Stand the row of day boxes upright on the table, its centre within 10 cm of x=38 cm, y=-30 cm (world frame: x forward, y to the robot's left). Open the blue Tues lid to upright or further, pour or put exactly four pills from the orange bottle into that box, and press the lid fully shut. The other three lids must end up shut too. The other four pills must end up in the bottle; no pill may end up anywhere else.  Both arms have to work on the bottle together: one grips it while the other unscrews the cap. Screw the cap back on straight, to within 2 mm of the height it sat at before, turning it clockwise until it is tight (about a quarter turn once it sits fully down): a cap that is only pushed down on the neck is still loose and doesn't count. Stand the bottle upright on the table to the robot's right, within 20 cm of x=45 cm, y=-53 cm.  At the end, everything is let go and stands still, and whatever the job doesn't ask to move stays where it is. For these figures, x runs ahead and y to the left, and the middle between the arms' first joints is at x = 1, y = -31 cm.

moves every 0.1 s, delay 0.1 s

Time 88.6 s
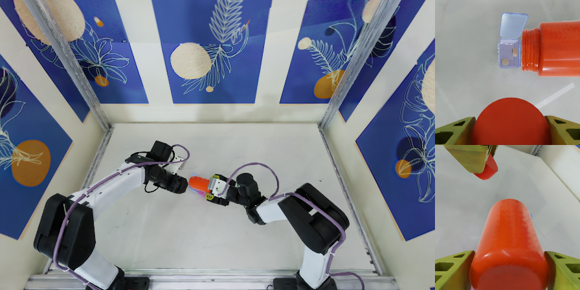C550 R488692358416532545530459586052 L461692356530593521587482454050

hold
hold
hold
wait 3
R500500500514495493490
R500500500527490486490
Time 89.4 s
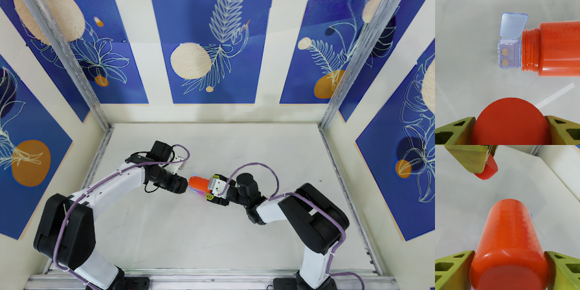C550 R488692358416532545529457586052 L461692356530593521587482454050

R500500500525491488490
R500500500517494492490
R499500500509497496490
R500501500504498498490
hold
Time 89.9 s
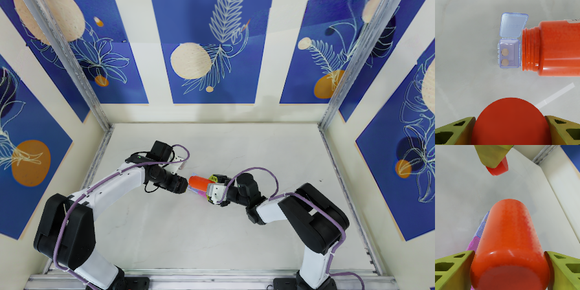C550 R488692357416532545517438576052 L461692356530593521587482454050

hold
hold
hold
hold
hold
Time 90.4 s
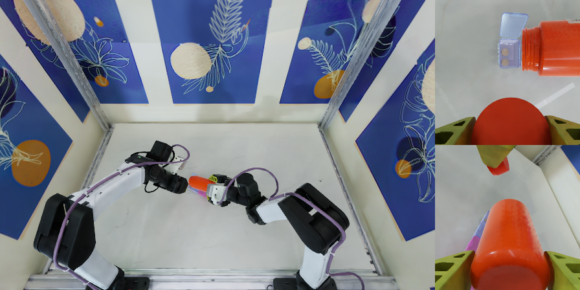C550 R488691358416532545516436575052 L461692356530593521587482454050

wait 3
R499502499
R499502499
R499502499
R500502499
R500502499
R500502499
R500502499
R499502499
R499502499
R499502499
R500503499
R500503499
R500503499513495492490
R500503499527490485490
R500503500524491487490
R501503500516494491490
R500503499507497495490
R500503499503499497490
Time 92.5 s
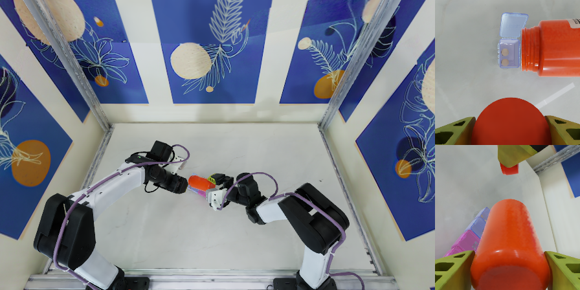C550 R487691357416532544502421561052 L461692356530593521587482454050

R500503499
R501503500
R501503500
R501503500
R501503500
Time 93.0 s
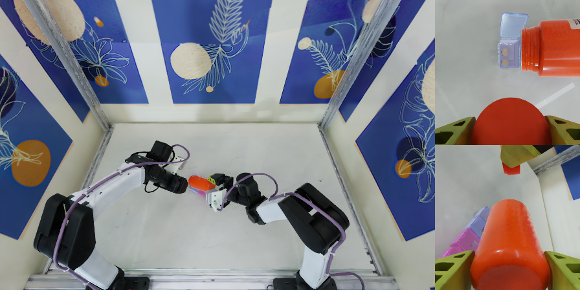C550 R487691357416532544501419559052 L461692356530593521587482454050

R501503500
R501503500
R501503500
R501503500
R501503500
R501503500
R501503500
R501503500
R501503500
R500502500
R500502500
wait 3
R500501500485506508490
R500501500469511516490
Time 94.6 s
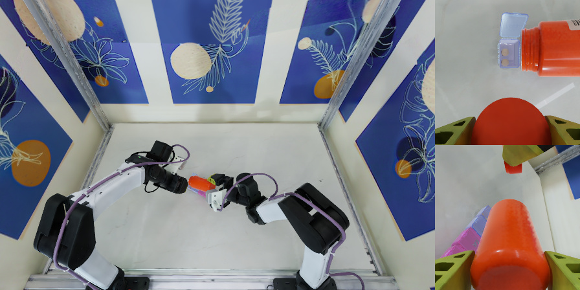C550 R488692357416532544501420560052 L461692356530593521587482454050

R500501500456515522490
R500501500450518526490
R500501500462514520490
R500500500475509513490
R500500500487505507490
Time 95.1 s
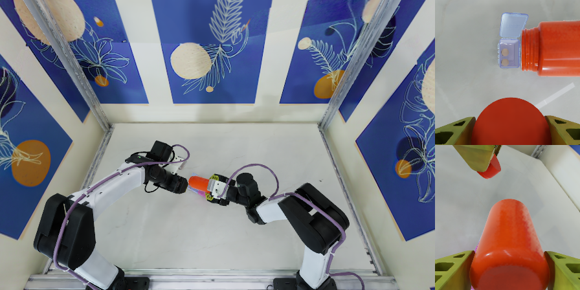C550 R488692358416532545528455585052 L461692356530593521587482454050

R500500500492503504490
R500500500495502503490
R500500500497501502490
hold
hold
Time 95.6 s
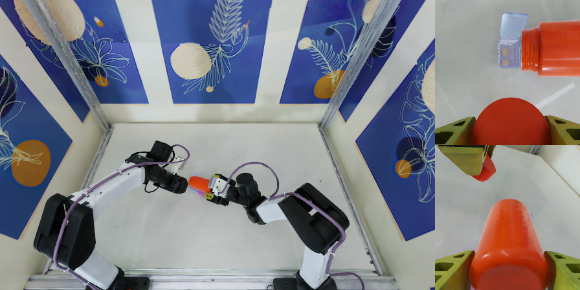C550 R488692358416532545532463587052 L461692356530593521587482454050

R500500500485505508490
R500500500471510515490
R500500500474509514490
R500500500482506510490
R500500500491503505490
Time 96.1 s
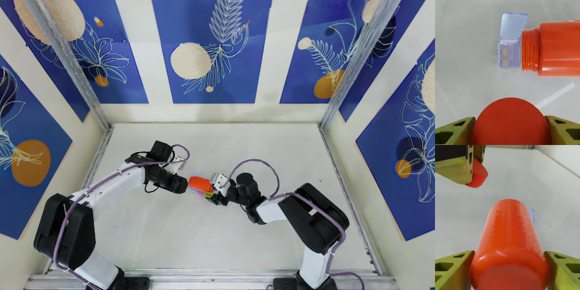C550 R488692358416532545541483589052 L461692356530593521587482454050

R500500500495502503490
R500500500497501502490
hold
hold
hold
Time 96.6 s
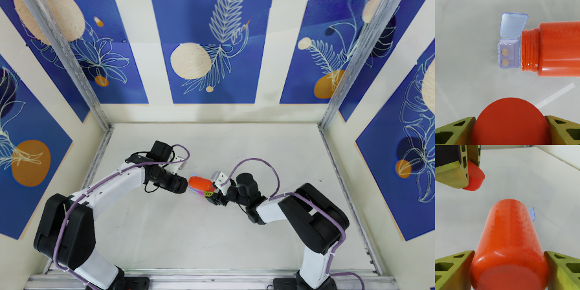C550 R488692358416532545544489589052 L461692356530593521587482454050

R500500500486505508490
R500500500473510514490
R500499500476509513490
R500499500484506509490
R500499500492503505490
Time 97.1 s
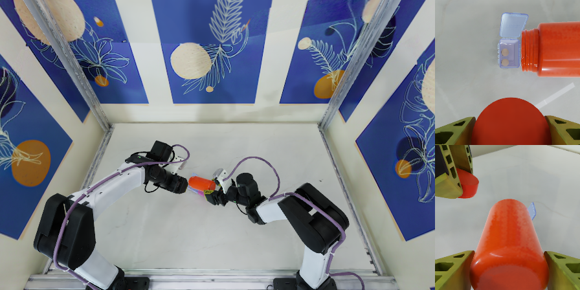C550 R488692358416531545551512585052 L461692356530593521587482454050

R500499500496501503490
hold
hold
hold
hold
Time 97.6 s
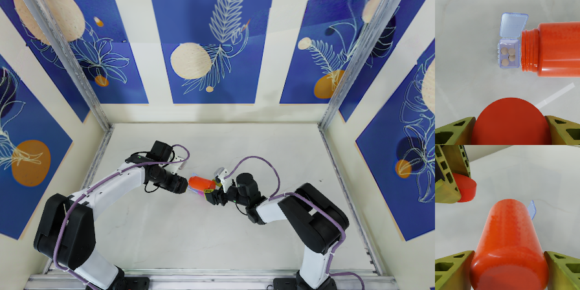C550 R488692358416531545552516584052 L461692356530593521587482454050

hold
hold
hold
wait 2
L498496500499499497490
L497493501498497495490
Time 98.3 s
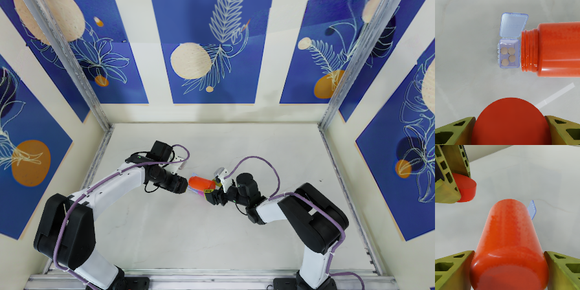C550 R488692358416531545552517584052 L461692356530593521587482454050

R500495499502500502490 L494483502496494490490
R501492499502500504490 L492473503493492484490
R504482498505500509490 L489463504491489479490
R507476495506500513490 L490460501489488477490
R510466492510500515490 L494461496487489475490
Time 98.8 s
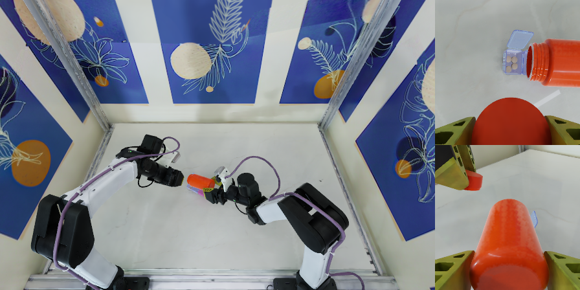C550 R488688358414523546550516585052 L457684361541589522588468464050

R512456491513500517490 L497462493486489474490
R512447490516501515490 L500465492486490475490
R513440488518501513490 L501469492487491477490
R513436488519502511490 L503473493488493479490
R510433489520502510490 L503473495487492478490
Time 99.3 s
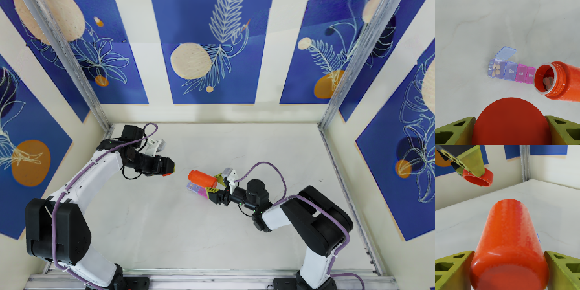C550 R491677355412506547548512587052 L454674363557580520582447478050

R509438489518503508490 L503472497487490476490
R507457491513503505490 L503478497488492480490
R499471499509503502490 L505479497488492479490
R490483505505503500490 L506476500488491477490
R481487510503503500490 L507475503487489474490
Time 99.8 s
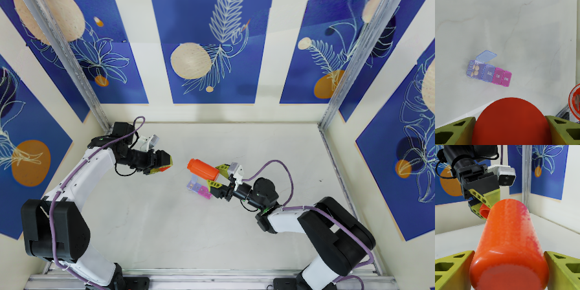C550 R492659352412489546547501589052 L455666364571568519569428494050

R476489516502504499490 L507474507488488473490
R483499515500505498490 L507479506492492479490
R490506513498505497490 L508482506492492478490
R494507512498505496490 L509483506491491477490
R495505510499505497490 L509483508491491477490
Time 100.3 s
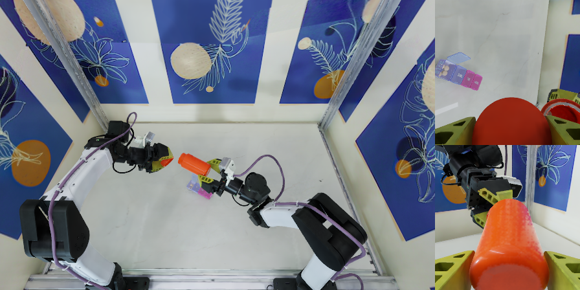C550 R485655355412486545546499589052 L457662367581554522554416510050

R496503508499505497490 L509479509494492480490
R498505506499505497490 L508476508497494483490
R499504506499505497490 L508477506498495485490
R499504506499504498490 L506479501500497488490
R499504506499504498490 L506479500501499490490
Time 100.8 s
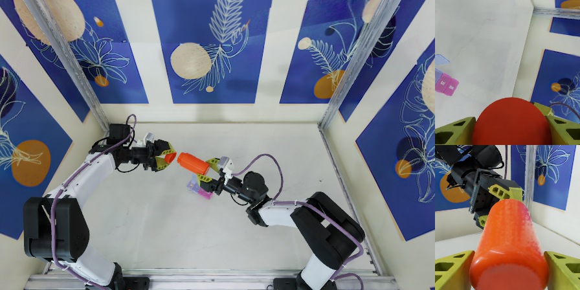C550 R484655356412487546546499589052 L459661372586543527537411525050

R499503506499504498490 L507478499502500491490
R499502506499504498490 L509478499502500492490
R500501506499504498490 L509480498502501493490
R500502506499504498490 L508483495502502494490
R500502506499504498490 L505485494503502495490
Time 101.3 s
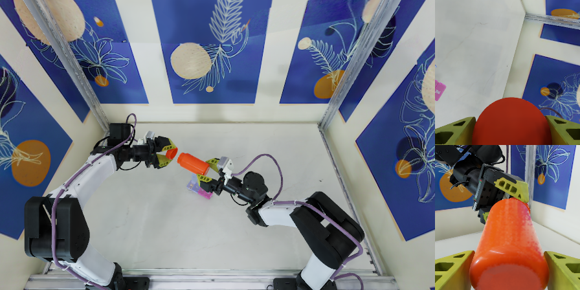C550 R484656356412487546546499589052 L460658375587539530531409528050

R500501506499504498490 L504486493503503496490
R500501506499504498490 L504487492503503496490
R500501506499504498490 L504487491502503496490
R500501506499504498490 L504487491503503496490
R500501506500504498490 L504487492503503496490
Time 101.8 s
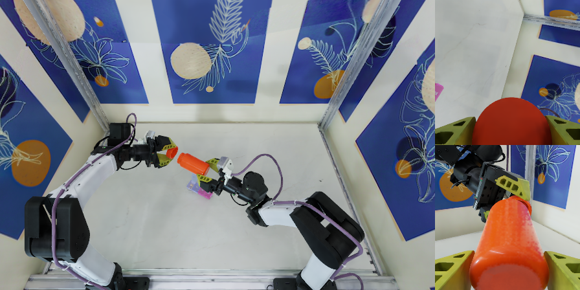C550 R484656356412488546546499589052 L460658375587538530530409528050

R500500504500504499490 L504487492503503496490
R500500504500503499490 L504487491502503496490
R500500503500503499490 L504487491502503496490
R500500503 L504488491502503496490
R500500503 L504488491503503496490
R500500503 L504488491503503496490
R500500503 L504487491503503496490
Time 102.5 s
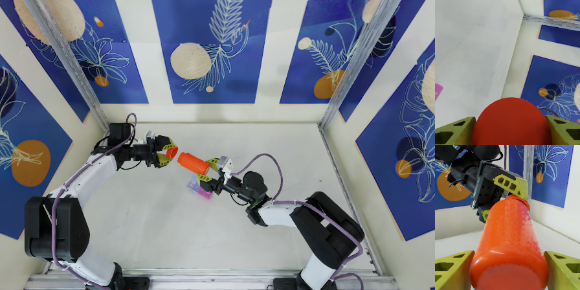C550 R484656356412488547547499588052 L460658375587538531530409528050

R500500503 L504487491503503496490
R500500503 L504486491503503496490
R500500503 L504486491503503496490
R499500502 L504487491503503496490
R499499502 L504487491503503496490
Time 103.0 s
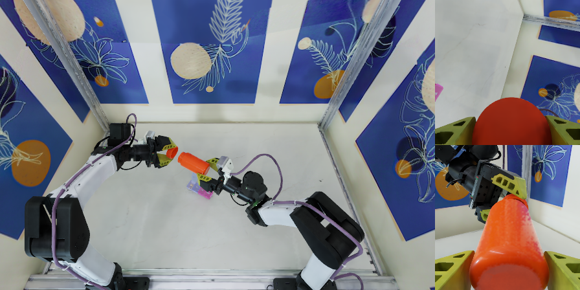C550 R484657357413489548548499588052 L460658375587538531530409528050

R500498501 L504487491503504496490
R500498501 L504486491503504496490
R500498500 L504486491503503497490
R500498500 L504487491503503497490
R500498500 L504487491503503497490
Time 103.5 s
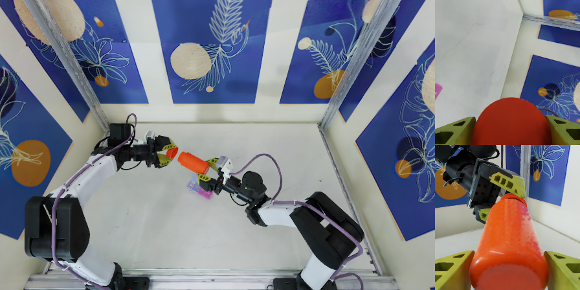C550 R484657357413489549549499587052 L460658375588538531529409528050

R500498500 L504487491503503497490
R500498500 L504487491503503497490
R500498500 L504487491503503497490
R500498500 L503488492503503497490
L503490494502502498490
L502494497
L501498499
hold
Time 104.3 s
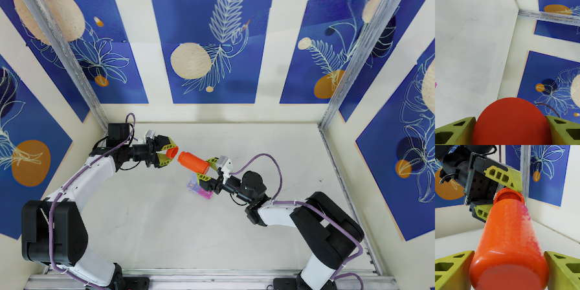C550 R484657357413489549549499587052 L461655373589535529528408526050

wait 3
R498498501
R495497502
R490496505
R487498507500499500490
R485502509
R485509510
R489514507497499497490
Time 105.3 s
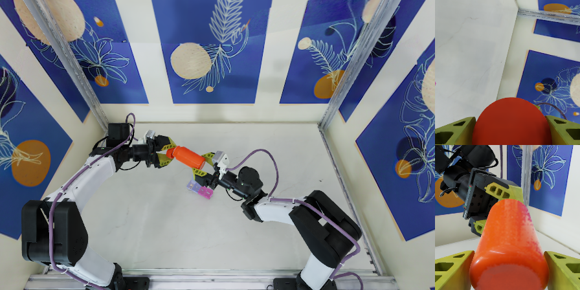C550 R480652359413486548549498587052 L461655373589535529528407526050

R489513506497499498490
R488507505 L502501498
R488502504 L502501498
R491500504 L501502498
R492501504 L499503499
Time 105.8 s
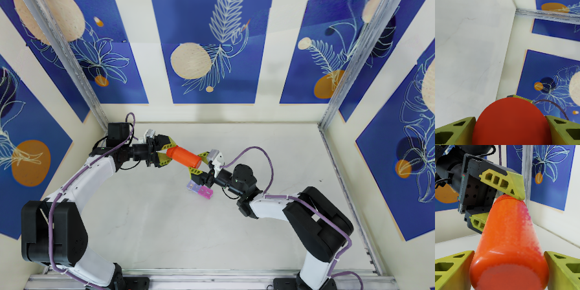C550 R477654362413489548548499588052 L462654373590534529527407524050

R492502504 L498504500
R493503503 L498504500
R495503502 L498504500
R495503502 L499504499
R495502502 L499504499
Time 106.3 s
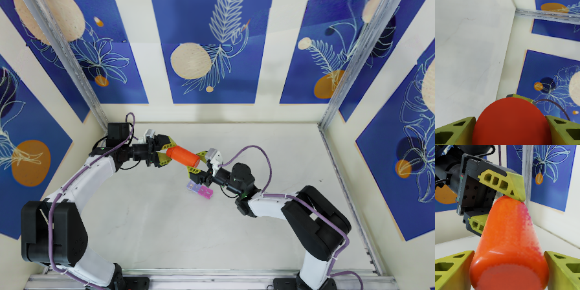C550 R476654363413489548548499588052 L461654373589534530527407524050

R495502501 L499504499
R496502501 L499503499
R496502501 L499503499
R496502501 L499504499
R496502501 L499504499
R496502501 L499503499
R496502501 L500503499
R497502501 L501503498
R498501500 L502503497
L502502497
L502502497
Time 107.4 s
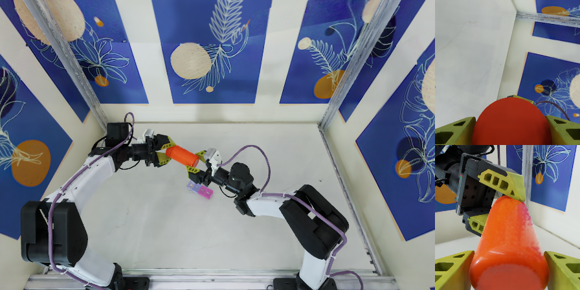C550 R475654363413489548548499588052 L461654374589535531528407524050

L502502497
L502502497
L502502497
L502502497
R500501499480497511490 L502502497
R500501499459494521490 L502502497
R500501499442492530490 L502502497
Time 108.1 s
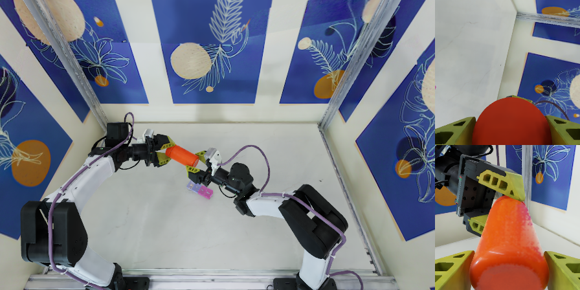C550 R475655363413489548547508588052 L461654374588535531528407525050

R500500499432490535490 L503502496
R500500499430490537490 L503502496
R500500499430490537490 L503502496
R500500499437491533490 L503502496
R501500499443491530490 L503502496
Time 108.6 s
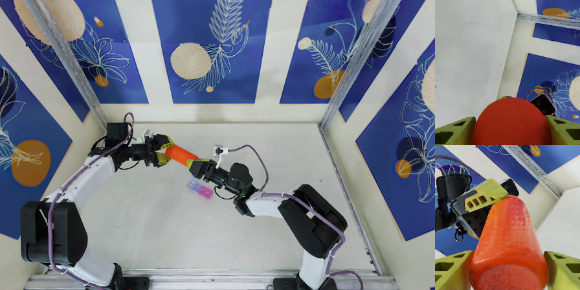C550 R475656364414488549521580556052 L460654374588535531528407526050

R501500499451492526490 L504501497
R501500499455493523490 L504501497
R501500499467495517490 L504501497
R502498499477497513490 L505499498503503499490
R502498499486498508490 L505499498503503499490
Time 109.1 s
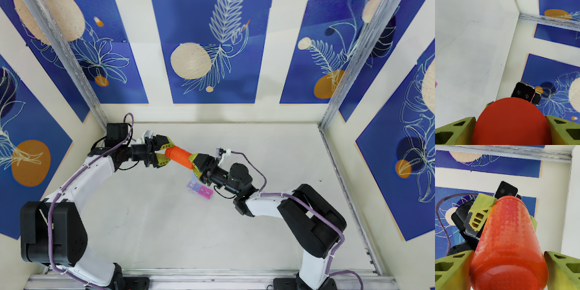C550 R474657364414489550494599512052 L460655373588536531527408529050

R502498499490498506490 L505499498503503499490
R502498499491498505490 L505499498503503499490
R502498499492498505490 L505498498503503499490
R502497499492499505490 L505498498503504499490
R502497499492499505490 L505498498503504499490
R502497499492499505526 L505498498503504499490
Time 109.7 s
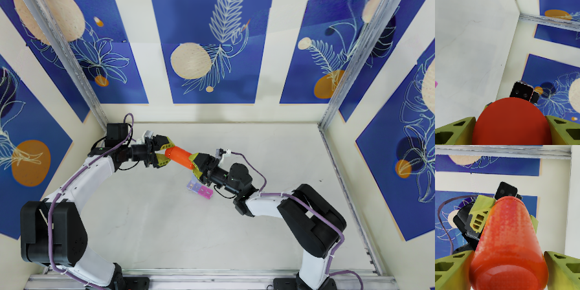C550 R474657364414490550494599510052 L460655373588536531527408529050

R502497499492499505526 L505498498503504499490
R502498499494499504517 L504499499503503500490
R504499501497500502500 L497500503
R504499501 L494502505
R504499501 L494502506
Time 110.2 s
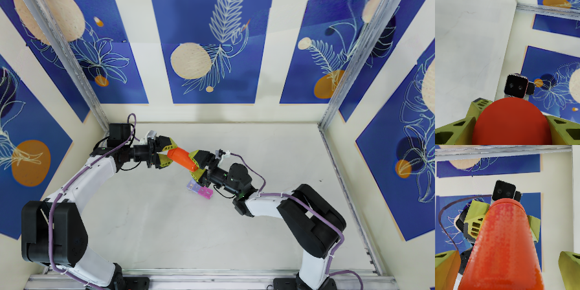C550 R474657363414489549488599501077 L463654371590534527527407525050

R511500497504501498500 L494502506500497501490
R518501493507501497500 L494502506500497501490
R530504486511501494500 L494502506500497501490
R540504479515501491500 L494502506500497501490
R535496483515501493500 L494501506500497501490
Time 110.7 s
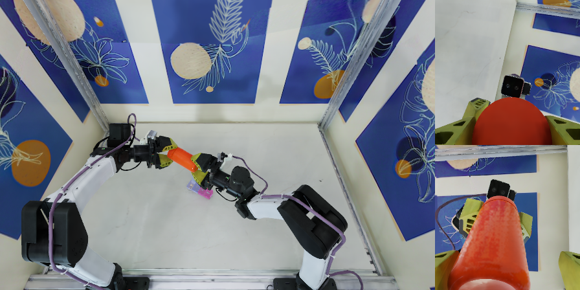C550 R479660361414491551492600504077 L463654371590534526528407524050

R527500485517498490500 L496503509501497503490
R520504486519495487500 L499505511503497504490
R520512484520492482500 L505511517508498509490
R520515485521492480500 L511516524512498514490
R518518484520491478500 L515521531517499518490
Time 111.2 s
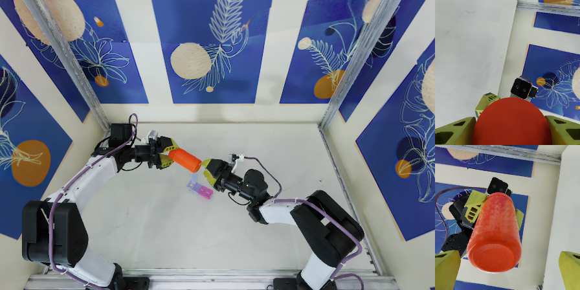C550 R487661359413493549503598520077 L465655371590535526530407522050

R516524482519490477500 L516522537520498520490
R517528482518490476500 L514522539522498521490
R518530482518490476500 L514520540524498522490
R518530481517490476500 L514518540525498522490
R518530481517490476500 L515517540525498522490
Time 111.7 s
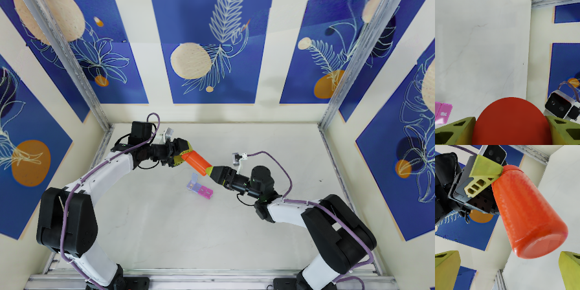C550 R492666357409506542525587543077 L476664377583549528551414500050

R519530481517490476500 L515517539525499522490
R520531481517489476500 L515516540525499521490
R520532481516489476500 L515515539525499521490
R520532481516489476500 L516514539526499521490
R520530480516489476495 L517513537526499521490
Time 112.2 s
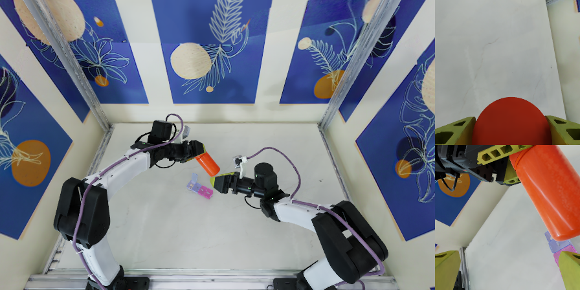C550 R497673355410521538541569560077 L485671382574558533566428479050

R520528481516489477495 L518511537526499521490
R521526482516490477500 L518511536526499521490
R521526483516490477500 L518509536526499521490
R522526485517491477500 L518509535526499521490
R523526487517492477500 L518508534526499520490
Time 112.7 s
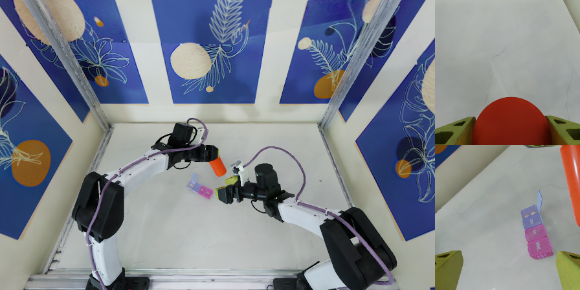C550 R501680351414537534549544575073 L496678386564565541576452457050

R524526487517492477500 L518507532526498520490
R525527487517493477500 L519506531526498520490
R527530485516493477500 L520504530526498520490
R529535483514493477500 L521503529527498520490
R529536482510494481500 L517504527524498517490
